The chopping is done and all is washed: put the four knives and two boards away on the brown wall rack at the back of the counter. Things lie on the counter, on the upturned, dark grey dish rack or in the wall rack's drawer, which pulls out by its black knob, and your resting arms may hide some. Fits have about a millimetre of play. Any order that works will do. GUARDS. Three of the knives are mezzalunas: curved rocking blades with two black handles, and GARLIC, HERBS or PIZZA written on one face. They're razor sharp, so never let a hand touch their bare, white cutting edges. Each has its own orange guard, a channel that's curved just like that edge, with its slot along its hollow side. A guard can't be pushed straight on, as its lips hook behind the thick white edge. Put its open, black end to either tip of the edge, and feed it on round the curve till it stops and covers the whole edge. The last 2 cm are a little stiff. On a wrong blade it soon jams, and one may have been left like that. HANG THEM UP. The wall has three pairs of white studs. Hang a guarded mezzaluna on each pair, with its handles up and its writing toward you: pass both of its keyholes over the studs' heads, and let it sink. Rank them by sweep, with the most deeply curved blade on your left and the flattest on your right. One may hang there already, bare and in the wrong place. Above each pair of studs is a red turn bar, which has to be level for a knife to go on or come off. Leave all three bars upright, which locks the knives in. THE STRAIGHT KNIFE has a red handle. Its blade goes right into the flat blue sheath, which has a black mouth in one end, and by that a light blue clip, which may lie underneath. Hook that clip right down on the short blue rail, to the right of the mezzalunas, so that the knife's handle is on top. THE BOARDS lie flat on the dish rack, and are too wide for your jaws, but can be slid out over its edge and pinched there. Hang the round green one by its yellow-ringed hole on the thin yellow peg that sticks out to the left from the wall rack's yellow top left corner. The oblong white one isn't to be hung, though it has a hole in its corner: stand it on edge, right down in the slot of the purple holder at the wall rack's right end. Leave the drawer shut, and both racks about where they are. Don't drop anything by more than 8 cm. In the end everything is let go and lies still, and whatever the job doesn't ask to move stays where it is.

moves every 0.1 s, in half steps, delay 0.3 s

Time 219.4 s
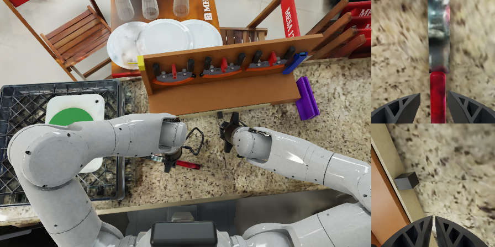C572 R536724313476585546481543411004e606623245 L492730280505599485521513597037e436611264

R477484473472554544500 L376456531505496502509
R477486473471554542506 L375462529505496502510
R475488474468554541506 L375466534505496502506
R477492473466554540506 L372470533505496502508
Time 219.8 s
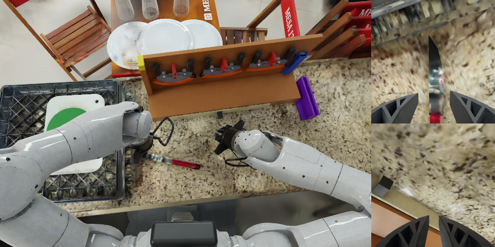C572 R531719306466584541431507428010e614634238 L464718287504599489520510598043e419604249

R478494475465554538500 L372472533507496501506
R478498475462554537505 L371474531507496501508
R478498475461552535500 L371478531505496502506e476508471
R480500476460552534505 L371482531505496502508e481510482
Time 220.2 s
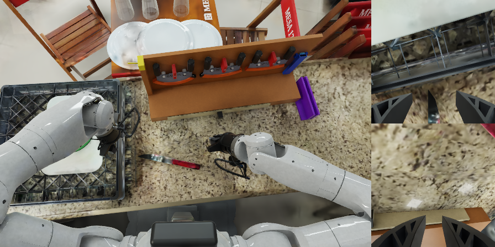C572 R526717301457582536412469465017e617639235 L437712294502600493519507598054e409604238

R478502477459552534500 L367482531503496503506
R478506475456552533505 L368486530503496503508
R478506475455550532500 L368492530505496502506
R478508475454550530505e504524500 L369498527503496501507
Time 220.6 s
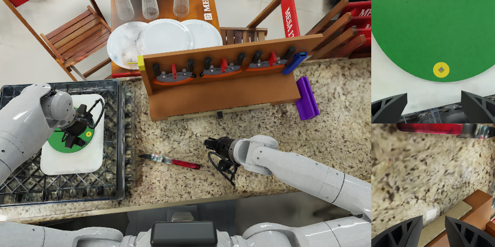C572 R522717296449580531420443515023e619642234 L411707300501600496518503598064e403606232

R478510475454550530500e504526500 L367500526501496502505
R475512474452550529505 L390510520
R478514475449548528500 L413520516e495530537
R476520476448546526500 L454516506e503514525
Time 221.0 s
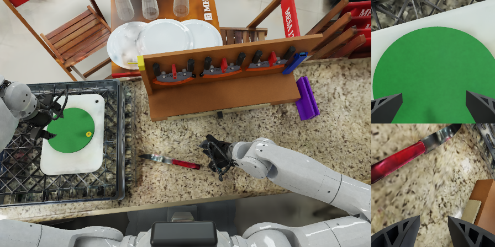C572 R518719290441577525449441562029e619645234 L384705307500600500517500599074e398612234

R476524476447548524500 L484510499
R471532471446546522500
R471538470446544521500
R467548471462528513500
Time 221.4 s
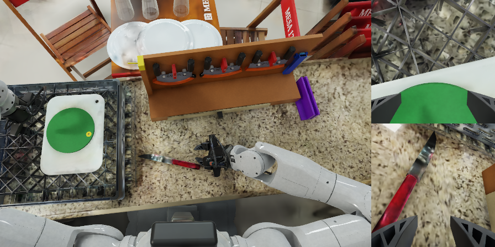C572 R512722285433572519489465593032e619648236 L370707310500600500516500599075e397617240

R461556474478514506500
R476534480490506502500
R494510492e498512505
hold
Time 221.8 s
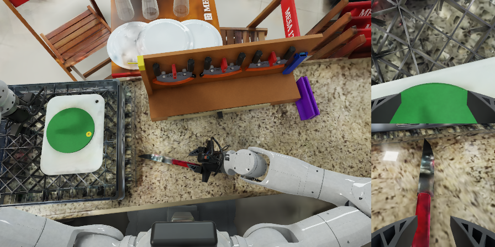C572 R505731280428568515518497598032e617651242 L370707310500600499516501599075e397617240

hold
hold
hold
R483516501
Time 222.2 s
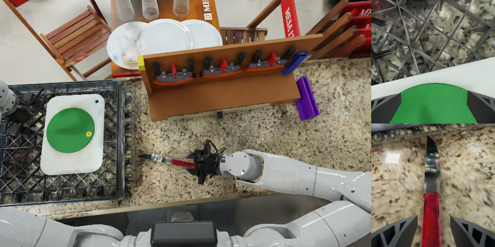C572 R503733278428568515520500598032e615652246 L370707310500600499516501599075e397617240

R467532504
R460538503
R460538505
R467530504
R475522503
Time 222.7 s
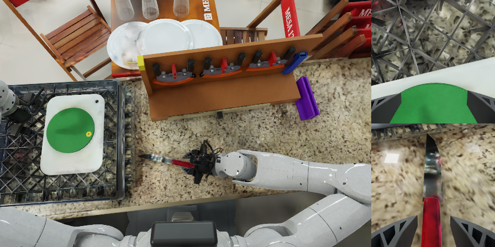C572 R500736279428568515520499598032e613653250 L370707310500600499516501599075e397617240

R484514503
R490508502
R495502503
R496500502
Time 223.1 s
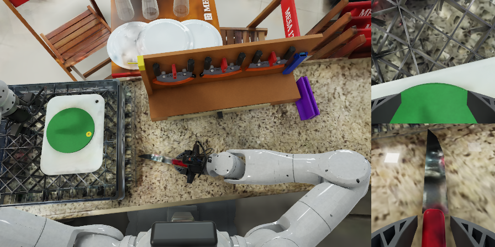C572 R494743280428568515520500598032e606656260 L370707310500600499516501599075e397617240

R498500501500500500467
R498500501500500500467
R498500501500500500476
R500500500500500500476
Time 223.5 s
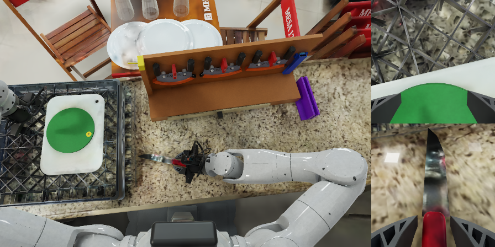C572 R493744280428568514520500598028e605656261 L370707310500600499516501599075e397617240

R500500500500500500476
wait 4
R527464505504498498490
R553430509508496498490
R577416537525492493490
R591422555537486485490
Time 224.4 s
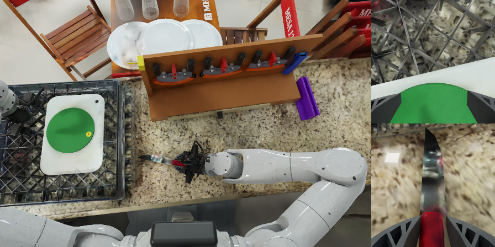C572 R494743280429569514519500598024e606655259 L370707310500600499516501599075e397617240

R594424571546482481490
R591426577550478479490
R586426581550476475490
R582424588551476472490
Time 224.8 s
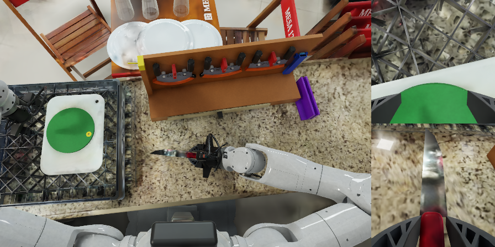C572 R507729285432571519510483598024e616649244 L370707310500600499516501599075e397617240

R576424593552474469490
R576424597551474468490
R576428597548474465490
R576432599546474461490
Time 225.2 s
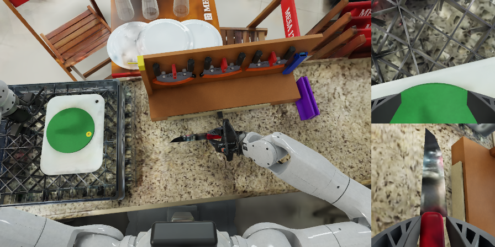C572 R525715301441574533485449585024e621650229 L370707310500600499516501599075e397617240

R580434597542474458490
R583436594540474457490e495490513
R588436590539474456490e495494513
R591440583535474455490
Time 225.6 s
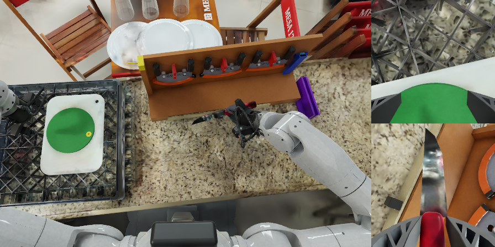C572 R543700323453573550449432552024e621648228 L370707310500600499516501599075e397617240

R597438576532476454490
R602432574530478455490
R604428564526478455490
R606426557524480456490
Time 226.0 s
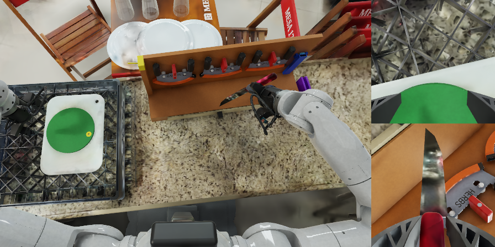C572 R559689339464572559422442524024e620645231 L370707310500600499516501599075e397617240

R605420551520482458490
R607418545517482459490
R605412542515484465490
R603412536510488469490
